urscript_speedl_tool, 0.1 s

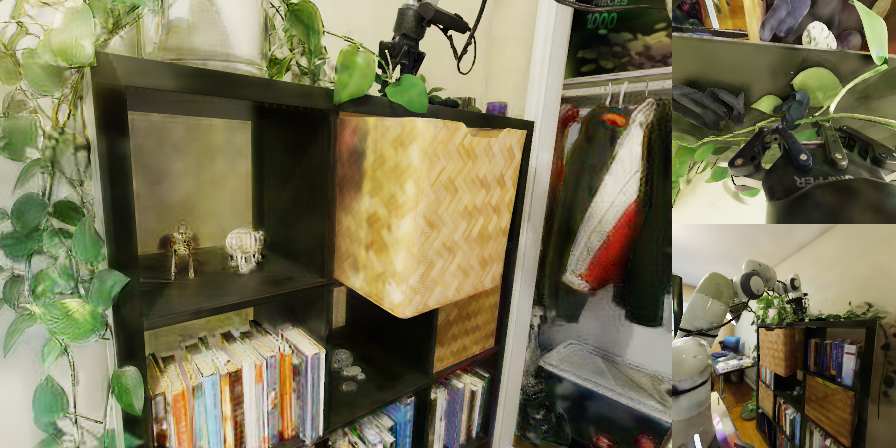R 131 -159 912, -19 94 27, -76 3 -65, 50. Camera 257, 1 19 98, 100 -3 0

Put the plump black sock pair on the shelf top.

speedl(in_tool([0.112, 0.033, -0.067, 0.01, -0.14, 0.01]), a=5)
rq_move(0)
